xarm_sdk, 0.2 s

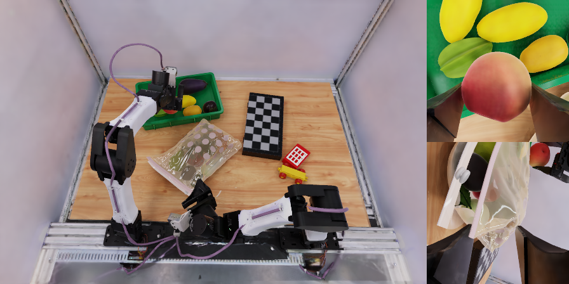R 144 76 111, 78 52 -35, 29 20 94, 46. L 499 210 126, 70 -8 -71, -12 -99 -1, 71. Camera -173 29 959, 51 0 -86, 1 -100 1
right.set_servo_cartesian([144.1, 76.2, 111.2, 110.7, 0.1, 123.6])
right.set_gripper_position(448)
left.set_servo_cartesian([499.1, 209.7, 126.1, -179.3, -44.9, -7.6])
left.set_gripper_position(701)

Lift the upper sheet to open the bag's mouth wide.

right.set_servo_cartesian([149.3, 77.0, 134.1, 111.2, -5.4, 124.0])
right.set_gripper_position(442)
left.set_servo_cartesian([489.5, 240.8, 153.4, -180.0, -49.5, -3.5])
left.set_gripper_position(438)
